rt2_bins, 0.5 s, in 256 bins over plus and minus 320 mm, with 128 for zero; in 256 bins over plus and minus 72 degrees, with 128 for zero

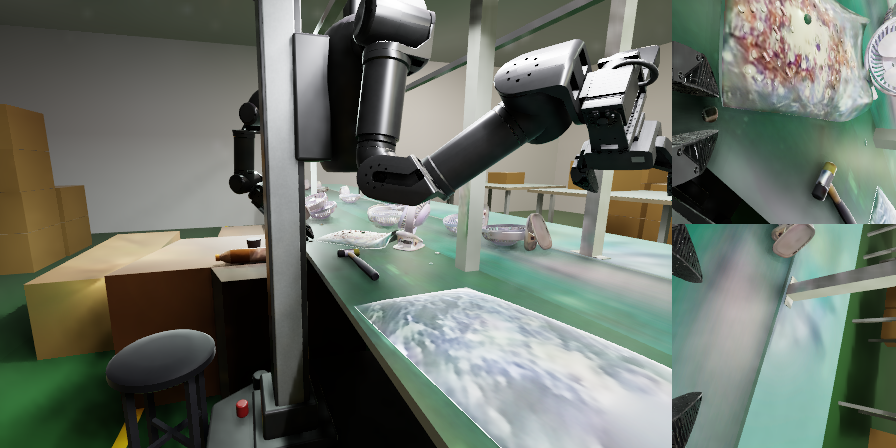R 378 -437 210, 75 32 -58, 39 -92 0, 92. L -80 261 15, 59 -59 -55, -70 -71 0, 29. Camera -282 -860 264, 26 95 -18, 96 -26 -1

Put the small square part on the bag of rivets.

0 128 128 128 128 128 128 0 128 128 126 128 128 128 171
